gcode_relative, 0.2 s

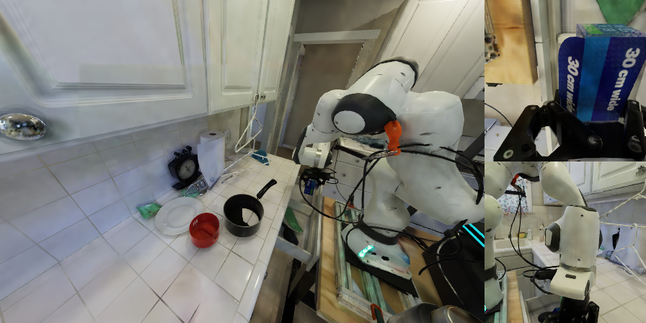R 225 -290 13, -13 -11 -98, 99 1 -13, 72. Camera 321 561 584, 39 -76 -51, -87 -49 7

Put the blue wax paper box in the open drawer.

G91 G1 X-2.9 Y5.9 Z-27.5 A2.5 B-1.8 C2.6 S31.1
